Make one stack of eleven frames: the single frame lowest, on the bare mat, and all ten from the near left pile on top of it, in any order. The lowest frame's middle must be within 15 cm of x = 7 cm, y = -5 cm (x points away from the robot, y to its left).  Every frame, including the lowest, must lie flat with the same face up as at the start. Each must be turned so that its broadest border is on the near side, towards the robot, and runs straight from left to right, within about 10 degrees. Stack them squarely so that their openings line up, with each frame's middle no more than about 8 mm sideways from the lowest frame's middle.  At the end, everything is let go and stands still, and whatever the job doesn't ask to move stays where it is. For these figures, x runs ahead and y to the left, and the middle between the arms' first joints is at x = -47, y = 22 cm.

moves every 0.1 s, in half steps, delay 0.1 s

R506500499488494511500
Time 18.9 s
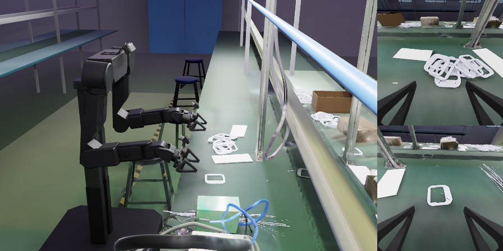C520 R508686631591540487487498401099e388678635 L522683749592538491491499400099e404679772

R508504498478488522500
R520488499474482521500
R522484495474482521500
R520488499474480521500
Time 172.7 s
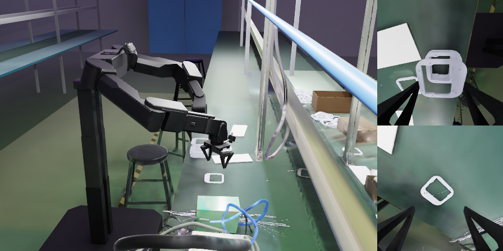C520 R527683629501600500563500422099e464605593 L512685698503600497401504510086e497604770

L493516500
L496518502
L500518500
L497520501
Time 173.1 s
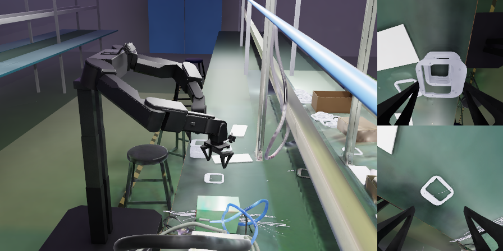C520 R527683629501600500563500422099e464605593 L511687698503600497401504511086e497606769

L496516499
L496510499
L497506501
L497506501
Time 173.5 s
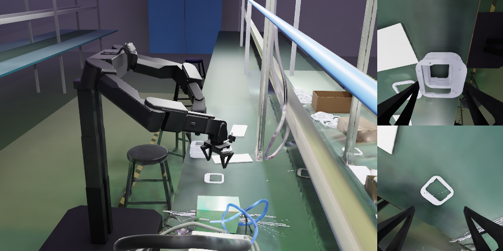C520 R527683629501600500563500422099e464605593 L511688698503600497401503511086e497606769

L497506501
L497506501
L497504501
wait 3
L501506498
L501512498
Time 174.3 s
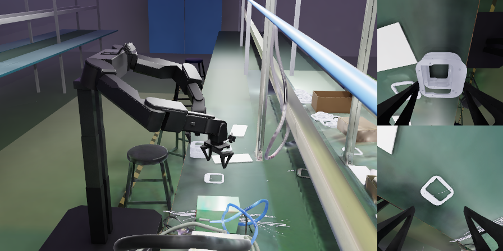C520 R527683629501600500563500422099e464605593 L511689698503600497401503511086e497607769

L498512499
L497506501
hold
hold
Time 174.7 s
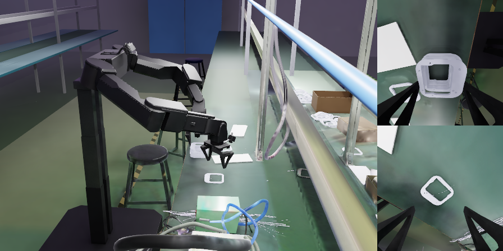C520 R527683629501600500563500422099e464605593 L511691698503600497401503511086e497608768

hold
L500506500
L500512500
L500514500
L499510502
hold
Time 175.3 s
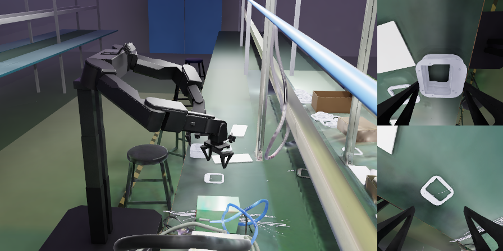C520 R527683629501600500563500422099e464605593 L511693698503600497401503511086e497609768

hold
hold
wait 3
L500500500500498500515
L500500500500498500515
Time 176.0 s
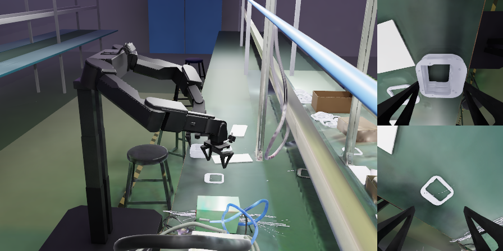C520 R527683629501600500563500422099e464605593 L511693698503600497401503511087e497609768

L498500499500500500511
hold
hold
hold
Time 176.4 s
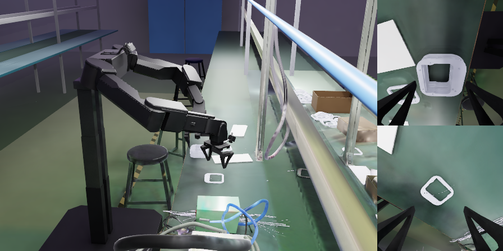C520 R527683629501600500563500422099e464605593 L511693698503600497401503510099e497609768

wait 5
L500494500
L503490499
L503482499
L506472499
L504462498
L508452498
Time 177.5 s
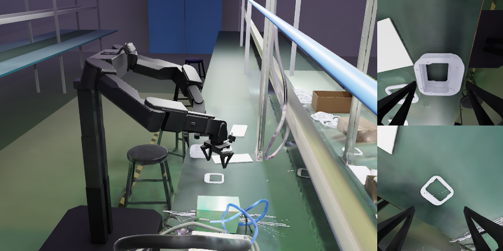C520 R527683629501600500563500422099e464605593 L510692698502600499401502511099e497609768

L542454513497494498500
L571464530497488498500
L580476543499484497500
L588482548502480497500
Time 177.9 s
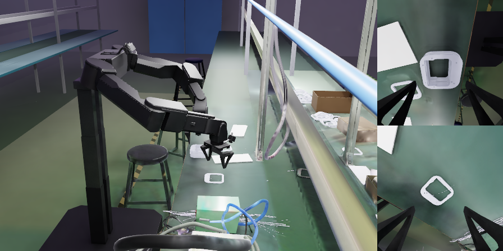C520 R527683629501600500563500422099e464605593 L513688699500600498401500511099e497606768

L587484546501482498500
L582484540499484497500
L585486539501482496500
L585488539499482497500
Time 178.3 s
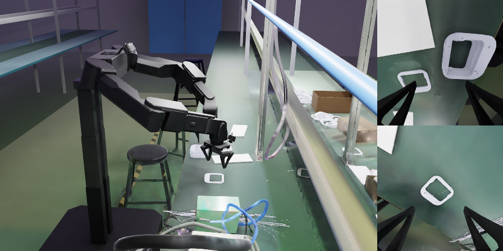C520 R527683629501600500563500422099e464605593 L525690707499600500400499503099e497605769

L579488536499484497500
L572494528499486497500e502502489
L563498520499486497500e501506484
L556504517498486496500
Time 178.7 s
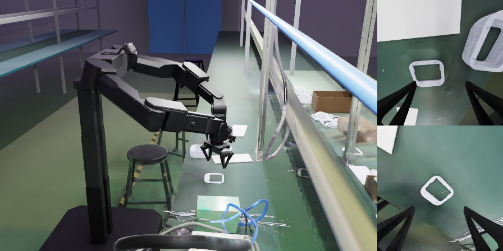C520 R527683629501600500563500422099e464605593 L537690714499600501400499495099e498605767

L536514519500490500500
L525512517500492500500
L516510508
L508514506
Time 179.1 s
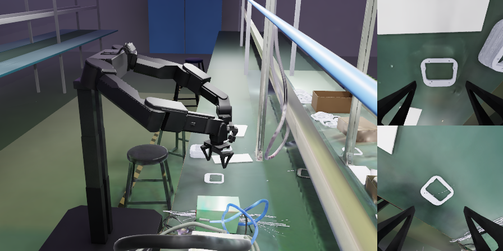C520 R527683629501600500563500422099e464605593 L543692716499600500400499490099e498606764

L502516504
L502516501
L505506503
L505508503
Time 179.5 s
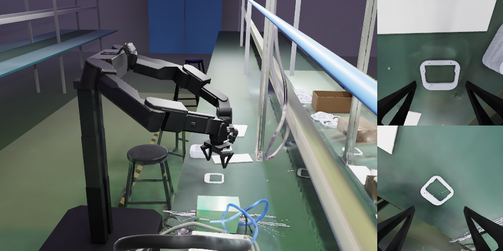C520 R527683629501600500563500422099e464605593 L543695716500600499400499490099e498608762

L505510503
L502514504
L501508506
L504502508
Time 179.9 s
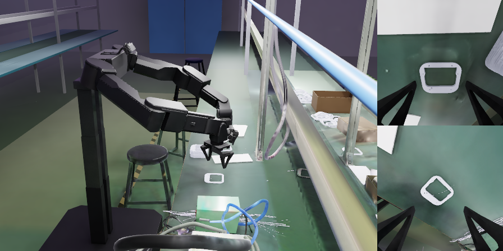C520 R527683629501600500563500422099e464605593 L543697715500600499401499490099e497609761

L504500508
L504500508
L504500505
L503500507
L504500505
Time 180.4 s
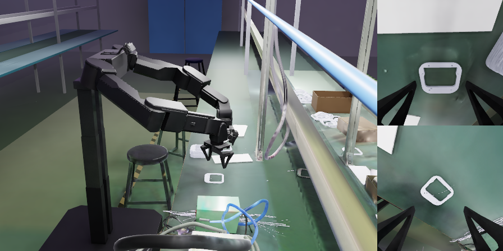C520 R527683629501600500563500422099e464605593 L543697715499600499401499490099e497609761

L502498504
L502498504
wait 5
L502504501
L500510500
L501516503
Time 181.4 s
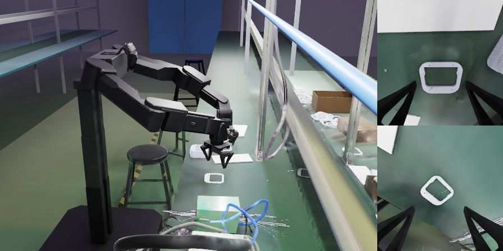C520 R527683629501600500563500422099e464605593 L543698716500600499401500490099e497609761

L497514501
L493518496
L493520493
L493518493
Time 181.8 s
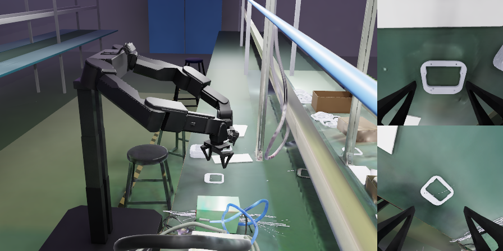C520 R527683629501600500563500422099e464605593 L544699717501600499401500489099e497610761

L493514496
L494508494
L494508494
L494508494
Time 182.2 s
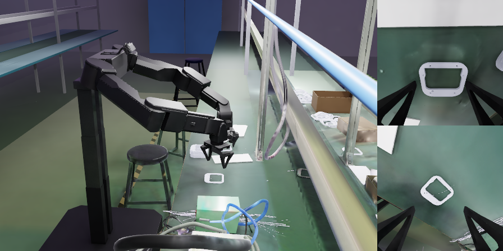C520 R527683629501600500563500422099e464605593 L544700717500600499401500489099e497610760

L494506494
L496506495
L497504498
hold
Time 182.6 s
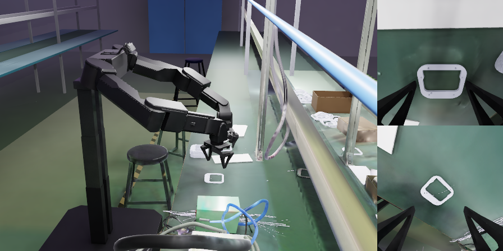C520 R527683629501600500563500422099e464605593 L543701716500600499401500489099e497611759

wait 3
L498502499
L498504496
L497504498
L499502497
L498504496
L499504497
L499502497
L499502497
L499504497
L498502496
L499502497
L498504496
L498502496
L498502499
L498504496
L498502496500500500481
L497502498500500500481
L497502498501500503491
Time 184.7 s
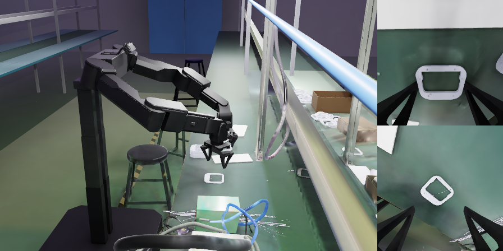C520 R527683629501600500563500422099e464605593 L543701716500600499401500489089e497611759

L498500499502500501494
L498502496500500500494
L498500496499500502494
L500500500500500500504
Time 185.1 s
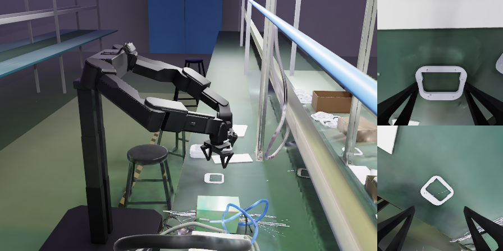C520 R527683629501600500563500422099e464605593 L543701716500600500401500489087e497611759

L498500499
L498492499
L499482502
L500464500
L507448504
L516436508
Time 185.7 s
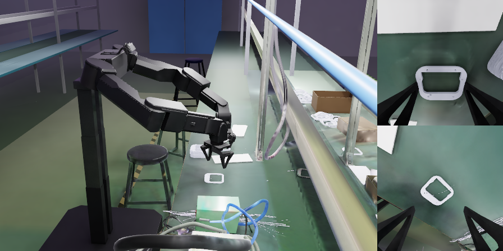C520 R527683629501600500563500422099e464605593 L540701715497600501401497490087e497611760

L524424507496498495500
L516424494494482494500
L505432489496468495500
L488442482495468497500
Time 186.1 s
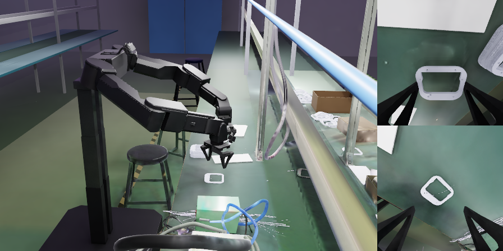C520 R527683629501600500563500422099e464605593 L540692716497600503402498480087e497607765

L485446476495468497500
L477452473495470497500
L476458475495468497500
L473462475495468497500
